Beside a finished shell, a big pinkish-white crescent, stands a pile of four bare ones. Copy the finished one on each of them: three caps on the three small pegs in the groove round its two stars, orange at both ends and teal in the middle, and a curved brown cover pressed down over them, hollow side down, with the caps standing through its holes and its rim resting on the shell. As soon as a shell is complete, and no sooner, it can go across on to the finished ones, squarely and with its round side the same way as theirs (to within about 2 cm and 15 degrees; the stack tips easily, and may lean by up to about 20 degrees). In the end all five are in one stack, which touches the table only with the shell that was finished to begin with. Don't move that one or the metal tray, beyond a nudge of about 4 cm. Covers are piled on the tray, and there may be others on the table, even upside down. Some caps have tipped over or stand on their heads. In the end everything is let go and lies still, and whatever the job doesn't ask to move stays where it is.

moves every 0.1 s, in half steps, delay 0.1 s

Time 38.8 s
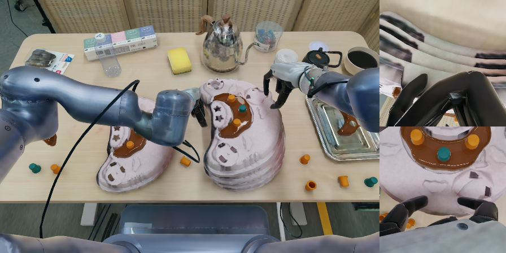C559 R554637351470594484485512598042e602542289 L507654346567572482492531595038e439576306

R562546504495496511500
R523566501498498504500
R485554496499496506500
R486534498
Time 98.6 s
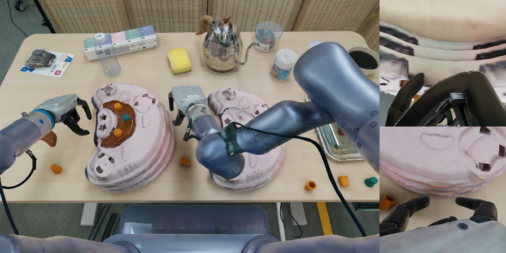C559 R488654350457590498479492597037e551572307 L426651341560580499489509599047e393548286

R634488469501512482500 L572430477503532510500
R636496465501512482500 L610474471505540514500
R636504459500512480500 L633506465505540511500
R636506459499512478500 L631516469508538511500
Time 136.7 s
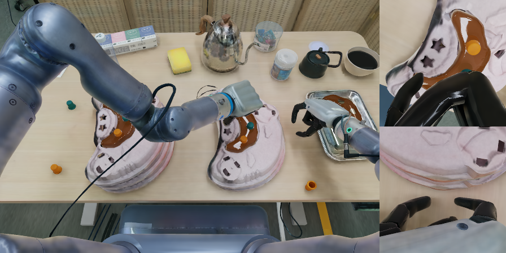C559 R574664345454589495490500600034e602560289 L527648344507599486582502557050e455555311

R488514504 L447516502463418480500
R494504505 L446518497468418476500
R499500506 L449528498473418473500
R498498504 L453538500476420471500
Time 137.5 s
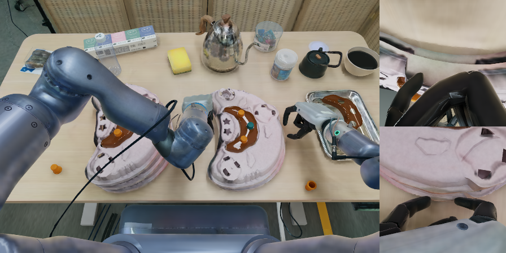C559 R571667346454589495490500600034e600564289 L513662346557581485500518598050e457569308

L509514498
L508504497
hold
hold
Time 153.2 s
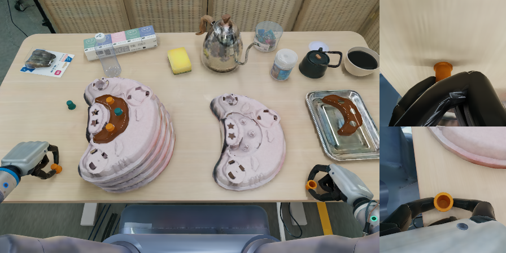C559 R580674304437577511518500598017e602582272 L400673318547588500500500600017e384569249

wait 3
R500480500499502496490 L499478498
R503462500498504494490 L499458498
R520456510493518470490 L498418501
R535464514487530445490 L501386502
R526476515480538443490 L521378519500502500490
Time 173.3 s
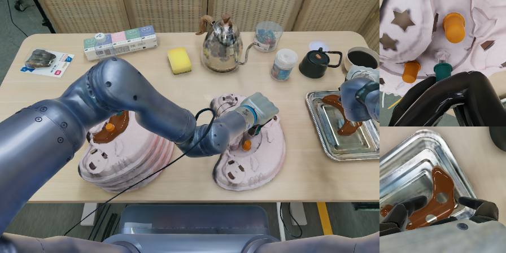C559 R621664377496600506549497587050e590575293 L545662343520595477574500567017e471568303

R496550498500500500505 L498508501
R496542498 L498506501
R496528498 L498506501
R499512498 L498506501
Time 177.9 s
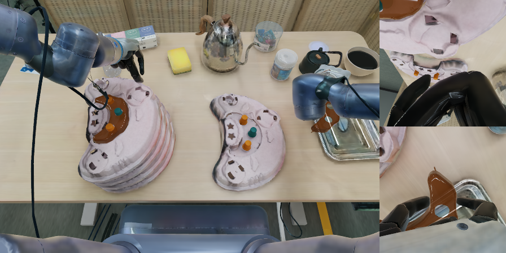C559 R589656370495600506555498584038e584571299 L464631366554583486496520598031e421532305

R360482471500506503490 L495500504
R359482470500506503490
R359482470501506504490
R361484470501506504490
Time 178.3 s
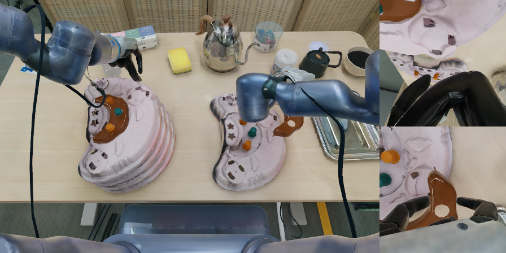C559 R561652364493600506559499581038e567574304 L463631367554583486496519598031e420532304

R364482471501508502490
R382484475501506502490
R399488477500504503490
R434492484
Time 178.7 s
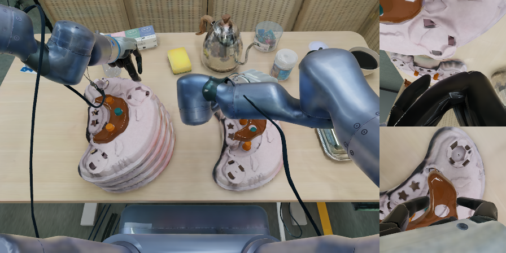C559 R536648359492599507563499578038e546575305 L463631367554583486496519598031e420532304

R456494490500502500490e450486492
R484496495e473486497
R494498502
hold
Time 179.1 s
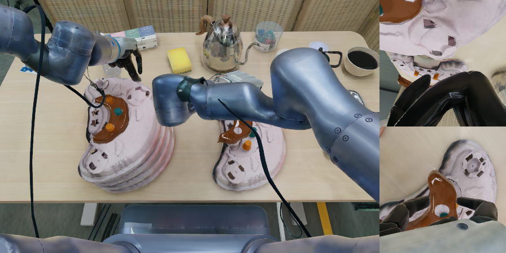C559 R528647356492599507564500577038e537574303 L463631367554583486496519598031e420532304

hold
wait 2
R517508500499498496490
R535518497496496491490
R546532496495498494490
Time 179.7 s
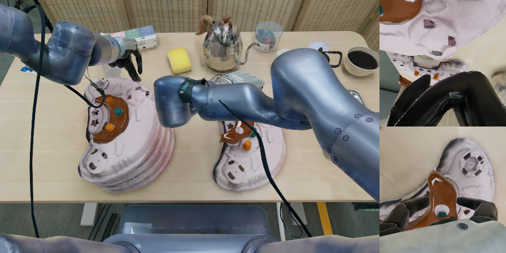C559 R530648357494600507563499577038e538574303 L463631367554583486496519598031e420532304

R546540498
R533542498
R518542497e495512494
R506536498e484508492
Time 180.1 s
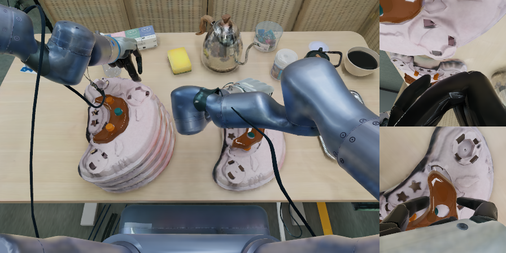C559 R538656356496600505563499578038e542578303 L463631367554583486496519598031e420532304

R503526500
R500520500
R499518498
R500514500
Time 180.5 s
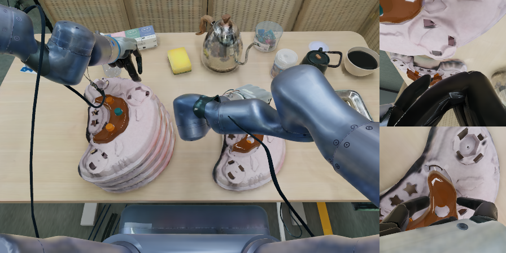C559 R538661356496600505563499578038e540579301 L463631367554583486496519598031e420532304

R500512500
R500508500e486496498
R497506500e486494501
hold
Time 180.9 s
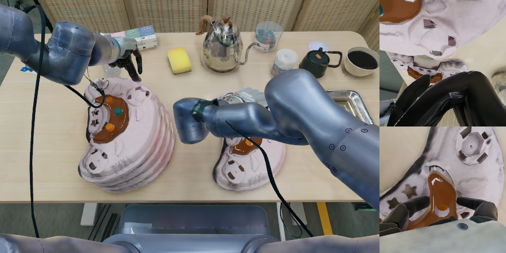C559 R538664356496600505563499578038e538580300 L463631367554583486496519598031e420532304

hold
hold
hold
R500500500500500500515 L500500500500500500511
R500500500500500500515 L500500500500500500511
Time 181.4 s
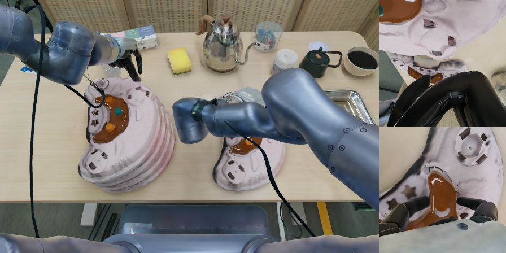C559 R538664356496600505563499578038e537580300 L463631367554583486496519598033e420532304

R500500500500500500511 L500500500500500500507
R500500500500500500505
hold
hold
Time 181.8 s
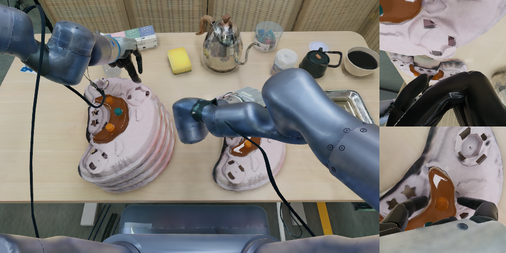C559 R538664356496600505563499578042e537580300 L463631367554583486496519598038e420532304

hold
L514488495
L526476488
R504480499 L572502470
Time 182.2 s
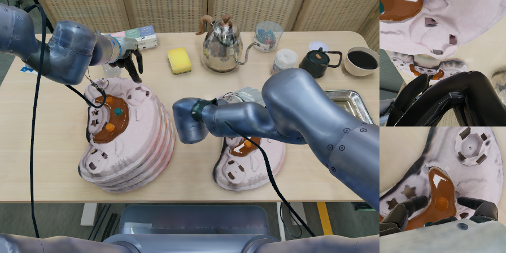C559 R538664356496600505563499578042e539579301 L464630366553583486496520598038e422532305

R509458498501496502500 L607534453
R538460494506482508500 L628560438
R562476489511470515500 L623560447
R580502481509466516500e645466512 L619562450
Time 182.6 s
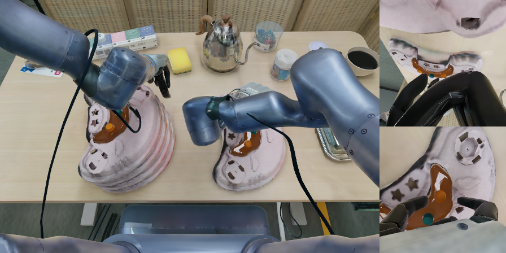C559 R541658356490599509555499583042e550574305 L485638357554583486496520598038e437540310

R579518479507462517500e636470492 L620564447
R579526476505462516500 L604584453
R579528476503462518500 L593602461
R579530476501462519500 L565602474
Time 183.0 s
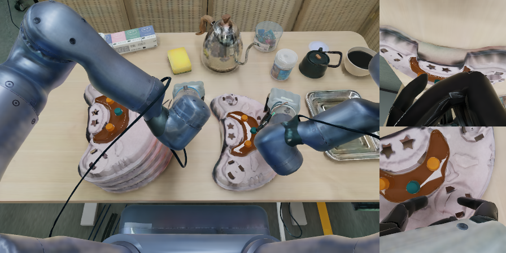C559 R555660353473596511531498595042e577569303 L508653348554583486495519598038e458556310

R582530477500464517500 L550596483
R583532478500464517500 L526568495
R583534478500464517500 L517542493
R569544476498466511500 L507516500
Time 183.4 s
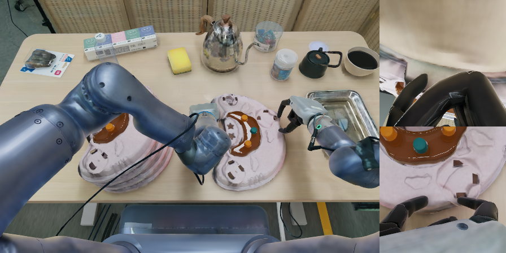C559 R568666350454588503505499600042e596566293 L516671345554583486495520598038e469571303

R555554480498470507500 L504504499
R518548487500482503500
R496538491499492496500
R485518496
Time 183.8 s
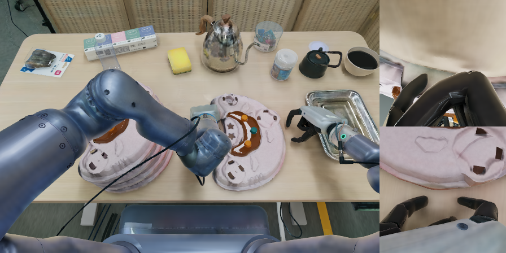C559 R576674347449586495489500599042e600572286 L517672345554583486496520598038e470573302

R496506498
hold
hold
hold
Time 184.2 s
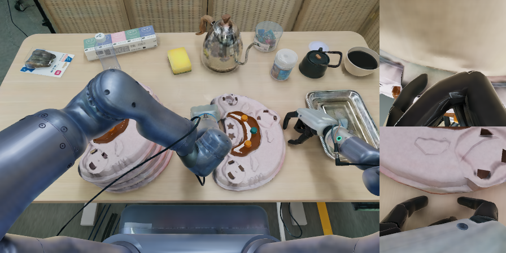C559 R575676346449586494489500599042e599574286 L517672345554583486496520598038e470573302

R493500500501500502495 L507500500
R486500501501500502495 L514500499
R479500498501498502500 L518500494500502497500
R473498497500496503500 L514500492
R468498496498494504500 L518498491499504496500
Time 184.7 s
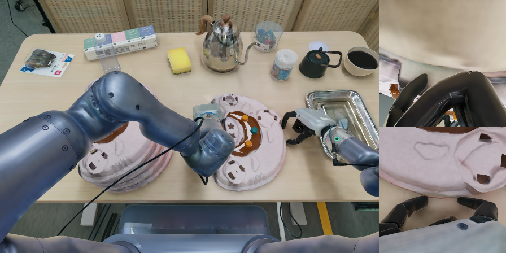C559 R573676347449586494489500599042e598574286 L519671346553583487496518598038e471573302

R459498495499492506500 L523498491498506494500
R462496493499494506500 L523496491498506494500
R464496492499494506500 L521496492498504494500e512486499
R464490492499494506500 L522490493498504494500e513482501
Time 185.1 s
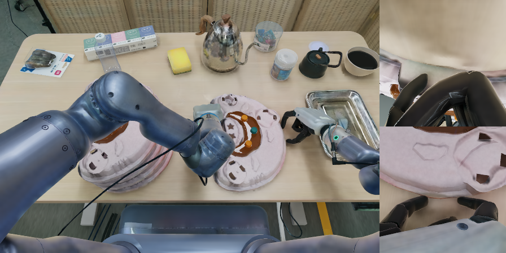C559 R573676347449586494489500599042e598573287 L519671346553584486497518598038e471572302

R462486493499494506500 L522484493499504496500
R464476494500494507500 L521474495498502494500
R464468494500494507500 L521466495498502494500
R465462496502494506500 L522462496500502493500
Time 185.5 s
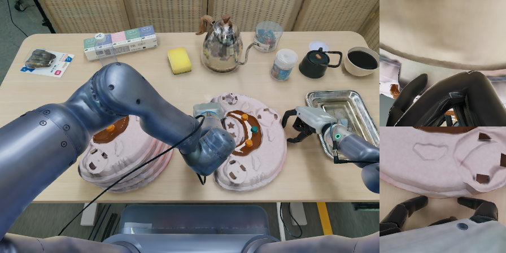C559 R573673347449586494489500599042e599570287 L519668345553584486497519598038e472569303

R464460494500494507500 L522460496501502494500
R464466494500494507500 L522466496498502494500
R465472496499494506500 L522472496498502494500
R464484494499494506500 L522482496500502493500
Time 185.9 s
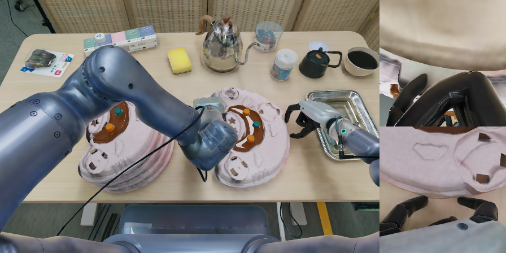C559 R573666347449586494489500599042e601565288 L519662345553584486497518598038e471564305

R464492494499494506500 L524490495500504493500
R465496493499494506500 L524494495498504494500
R465496493500494507500 L522494496499504496500e509492498
R465498493500494507500 L524494495500502493500
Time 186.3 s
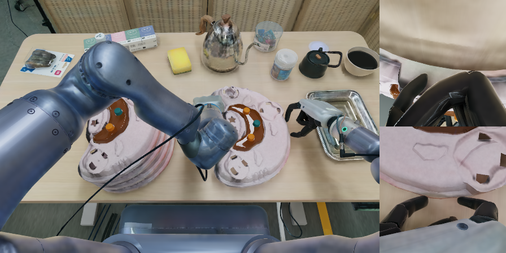C559 R573665347450586494489500599042e602563288 L518661345553584486497518598038e471563305

R465498493499494506500 L524494495500502493500
R465498493499494506500 L522494493498504494500
R464498492499494506500 L522496493498504494500
R462498493499492506500 L522496493498504494500
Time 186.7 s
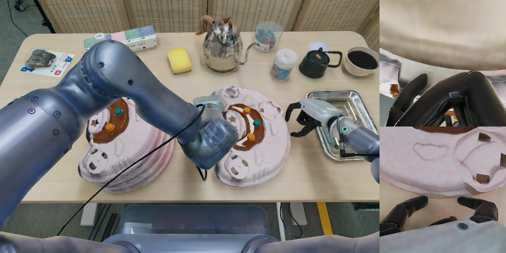C559 R573665347450586494489500599042e602563288 L519661346553584486497518598038e471563305

R464498494500492507500 L522496493498504494500
R458490494500492507500 L515488494498504494500
R452484493499494506500 L511482495498502494500
R438464496499494506500 L494466499500500493500
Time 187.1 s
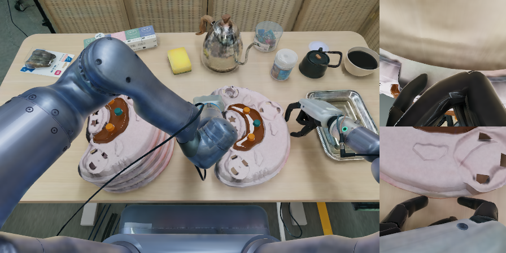C559 R572665347450586494488500599042e601562289 L518660345553584486498518598038e470561306

R424448501499492506500 L481452501500500493500
R408430503499492506500 L465434503500500493500
R398418503499492506500 L455424503501500492500
R389414504500492507500 L446422505501500492500
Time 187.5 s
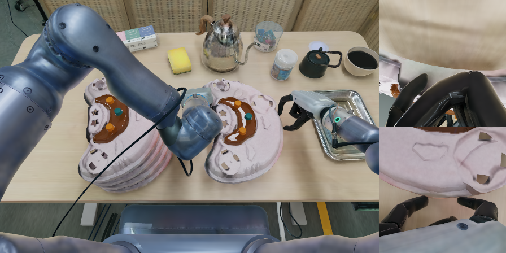C559 R563655348452587493487501599042e600553292 L509651345554583486496519598038e462552309

R386416504501492504500 L444424504501500492500
R382418502501492504500 L441428504500500490500
R380422502499492506500 L437432502500500490500
R376428500499490506500 L434440499500500490500
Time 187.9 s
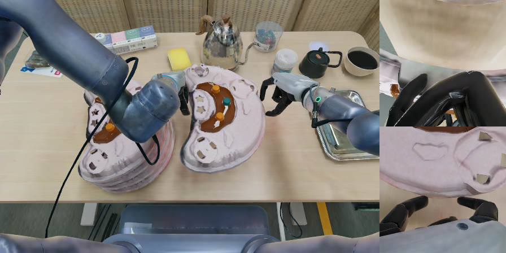C559 R547640349453588492486501599042e592541298 L492636346556582488494519598038e445538311

R374432498501490504500 L433446497500500490500
R370444496500490503500 L428456496500502490500
R365452495500488503500 L424464494500502490500
R361468490500488503500 L418480490498500491500
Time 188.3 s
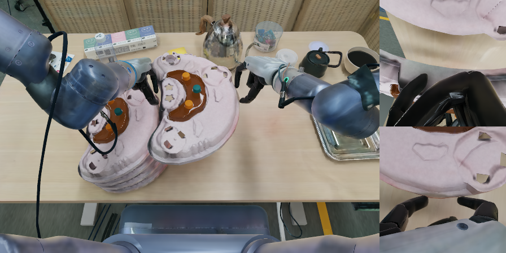C559 R527629351455589491484501599042e579533305 L473627346559580490492519598038e426528305

R360480489500488503500 L418492490498500491500
R359488487498488501500 L417498489500500490500e411492439
R359488487498488501500 L418500486500502490500e417494432
R361490486500488503500 L418500483498502491500
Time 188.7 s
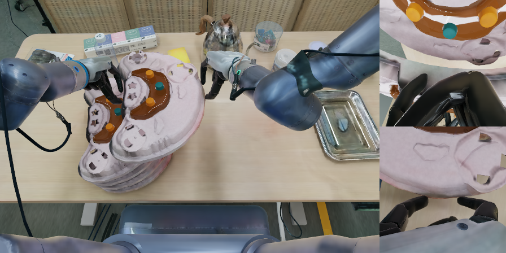C559 R505626351458590490481502598042e560531309 L451625345562578492489519598038e408524293

R361490483500488503500 L418500483498502491500
R367502481498488501500 L424512481498502491500
R371512480498490501500 L430522482500502493500
R397526479498492504500 L455534483498502494500
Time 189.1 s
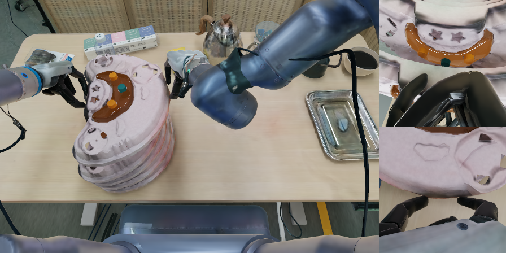C559 R484627351461591489478502597042e542533309 L430627343564576494487519597038e396524279

R417534479498492504500 L475540486498504494500
R449532481497492502500 L506534488498506491500
R463520483496492505500 L520524490497504492500
R473508487499494506500 L529510496497504492500
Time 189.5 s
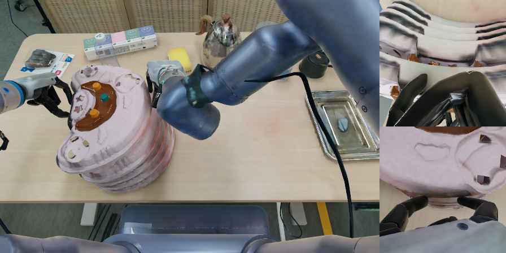C559 R474633350462592488476503597042e533540307 L420634342564576494487519597038e390530274

R475500486499494506500 L531504495498504494500
R476496488498494504500 L534500495500504493500
R476496488498494504500 L534500495500504493500
R475496486496494505500 L532500494497504492500
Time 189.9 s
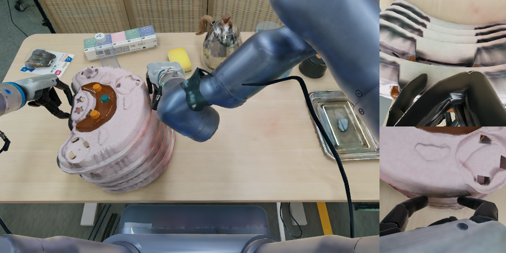C559 R474634350462592488476502597042e532541307 L420635342564576494486519597038e390531274

R475496486496494505500 L532500494497504492500
R475496486498494504500 L531498495498504494500
R475494486499494506500 L531498495498504494500
R475494486499494506500 L531498495500504493500
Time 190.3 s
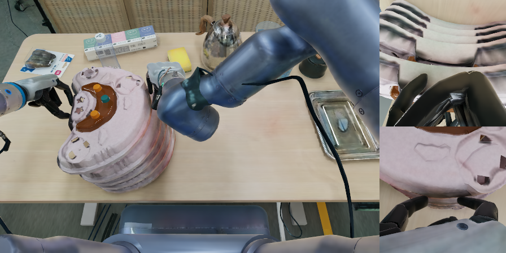C559 R474634350462592488476503597042e532541307 L420635342564576494486519597038e390531274

R475496486499494506500 L531498495498504491500
R475496486498494504500 L532498494497504492500
R475496486496494505500 L532500494498506494500
R475496486496494505500 L532498494498506494500
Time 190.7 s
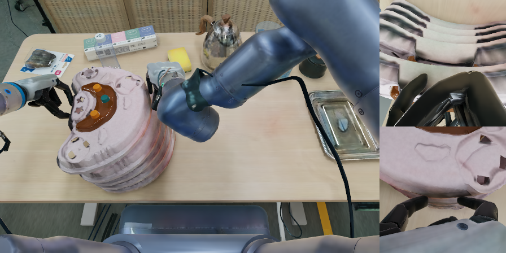C559 R474634350462592488476502597042e532541307 L420635342564576494486519597038e390531274

R475494486499494506500 L532500494498504494500
R476494488499494506500 L532500494497504492500
R475494486498494504500 L532500494498504491500
R475496486496494505500 L532498494498504491500
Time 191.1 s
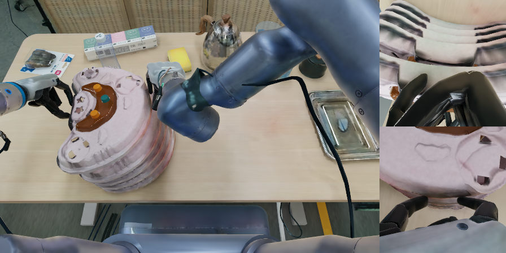C559 R474634350462592488476502597042e532541307 L420635342564576494487519597038e390531274

R475496486496494505500 L531498495498504494500
R476494488499494506500 L531498495498504494500
R475494489499494506500 L531498495498504494500
R479496488507492502500 L535508494506504488500
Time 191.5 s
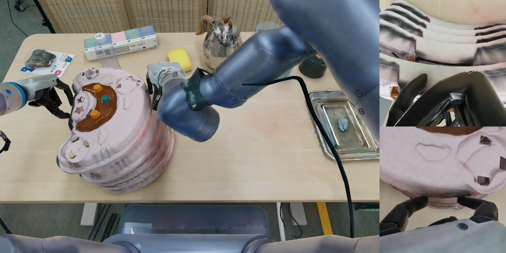C559 R474634350462592488476503597042e532541307 L420635342564577494487519597039e389532274

R482500489513492498500 L538518492514502485500
R481508484509492498500 L537522490509502488500
R477512485502492503500 L534516495502504493500
R478514487499494506500 L534512500501504494500
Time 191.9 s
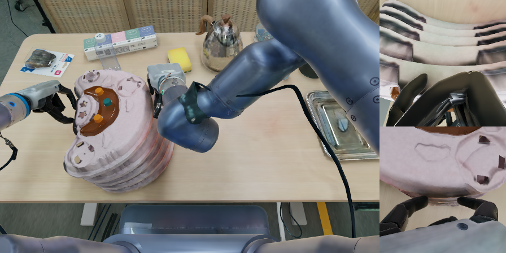C559 R475636350465593494475497597042e530544307 L421639341567575500486513598039e386539270

R478516487496494505500 L533514498500504493500
R479510488498494504500 L535510497500504493500
R479506488498494504500 L535506497500506493500
R481504487499494506500 L536504496498506494500
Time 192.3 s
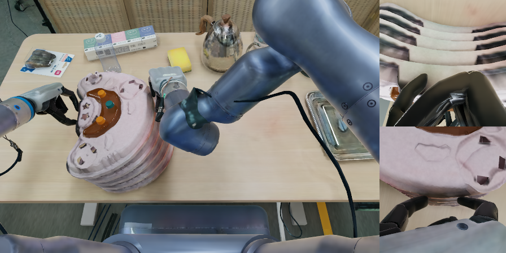C559 R475639350465593494475497597042e530546307 L422642342566575500486512598039e386543271

R482500489499494506500 L538502497498504494500
R481498487498494504500 L538500497498504491500
R481498487496494505500 L535498494498504491500
R486498491498496504500 L528498494498504494500
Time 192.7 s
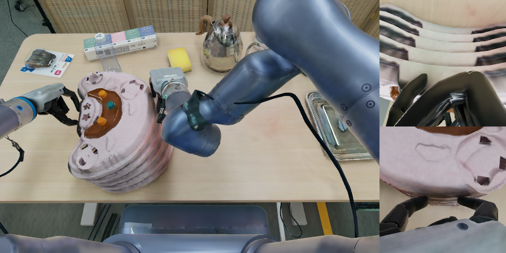C559 R476639351464593494475496597042e530547307 L422642342566575500486512598039e386543272

R491500494498498501500 L520498497499502496500
R496500498 L513498498500502497500
R501502502500500500500 L506500498500500497500
R508500501 L499502498
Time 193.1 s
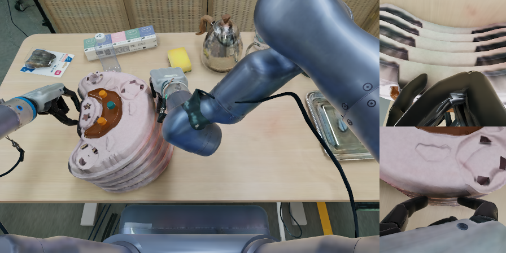C559 R476639351464593494475497597042e531547307 L422642342566575500486512598039e386543272

R517498503 L490502497
R514498502 L492502496
R507498502 L496502498
hold
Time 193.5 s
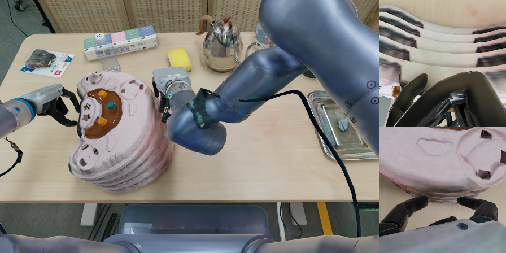C559 R477639351464593494475497597042e532546307 L422643342567574500487512598039e385544270

hold
hold
R512484503500500500529 L486486498500500500529
R524470505500500500529 L474474495500500500529
R554450510497500500515 L439468485497498502515
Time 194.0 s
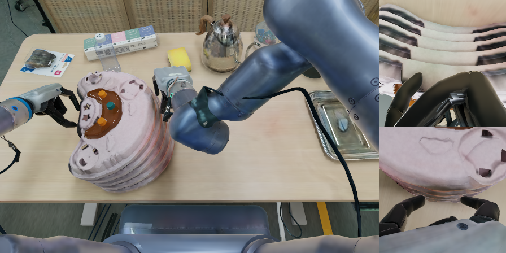C559 R479637351464593493474497597056e535544308 L420641341567574500487512598058e385542269

R582438510494500499505 L415468473491498502505
R590448511493500500500 L409482470490496503500
R582464504493498500500 L420496469490498503500
R559482499493498500500 L451502477492500499500
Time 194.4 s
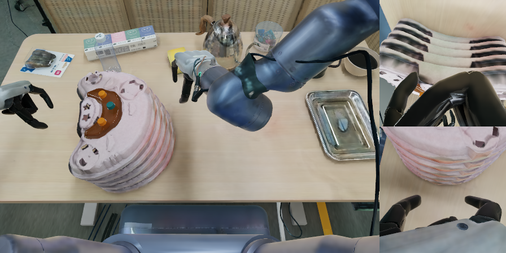C559 R493627352464593489473501596063e548532309 L404636337567574498484517597064e384535259

R537488503 L467502485
R514494499 L491502492
R506498501 L496502495e502494503
Le502490509
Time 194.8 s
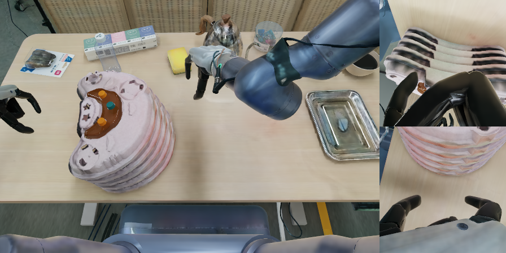C559 R500625352464592487473503596063e556528308 L399636335568573496484520597064e382537253

L497500500499504506500
hold
hold
hold
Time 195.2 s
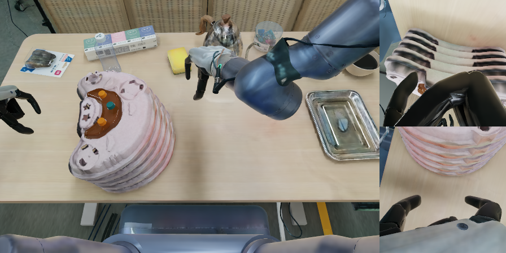C559 R500625352464592487473503596063e556528308 L398636334567574495484520597064e383536254

hold
hold
hold
hold
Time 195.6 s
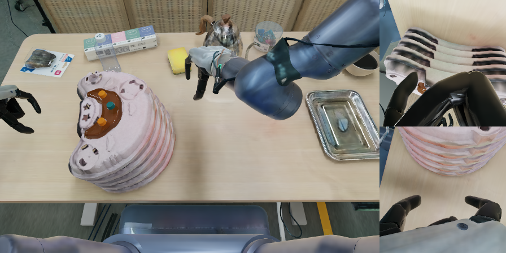C559 R500625352464592487473503596063e556528308 L399636334567574496484520597064e383536254

hold
hold
hold
hold
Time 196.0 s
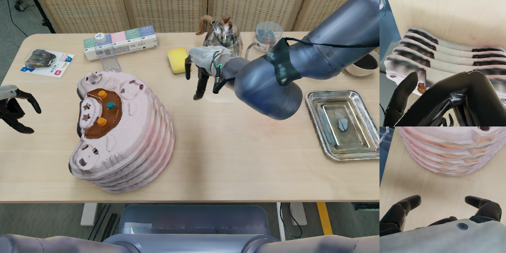C559 R500625352464592487473503596063e556528308 L399636334567574496484520597064e383536254

hold
hold
hold
hold
